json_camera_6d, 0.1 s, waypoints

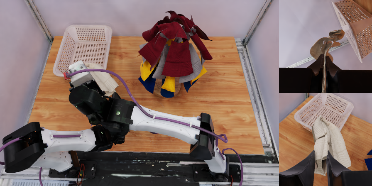R -185 -38 746, -41 -67 61, 88 -47 7, 19. L -97 13 887, 9 -75 65, -43 56 71, 3. Camera 962, -2 -50 -87
{"right": {"position": [-0.185, -0.038, 0.746], "rotation": [-0.241, -0.570, -0.785, 0.878, -0.473, 0.074], "gripper": 0.019}, "left": {"position": [-0.097, 0.013, 0.887], "rotation": [0.898, 0.342, 0.275, -0.430, 0.560, 0.708], "gripper": 0.003}}

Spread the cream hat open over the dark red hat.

{"right": {"position": [-0.185, -0.038, 0.746], "rotation": [-0.237, -0.571, -0.786, 0.880, -0.468, 0.074], "gripper": 0.001}, "left": {"position": [-0.094, 0.015, 0.887], "rotation": [0.897, 0.350, 0.269, -0.430, 0.556, 0.711], "gripper": 0.001}}
